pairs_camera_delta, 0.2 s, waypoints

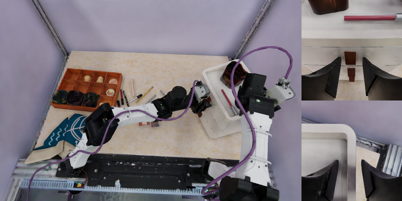R 434 41 704, 78 10 62, 28 83 -48, 45. L 261 2 795, 96 -19 21, 27 84 -47, 41. Camera 894, 1 -50 -87

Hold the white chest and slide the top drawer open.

R: position x=+0 y=+1 z=+1 rotation rx=-0.2 ry=-0.1 rz=+0.0 grip=-1 | L: position x=-1 y=-1 z=+2 rotation rx=-0.1 ry=-0.3 rz=-0.1 grip=-1
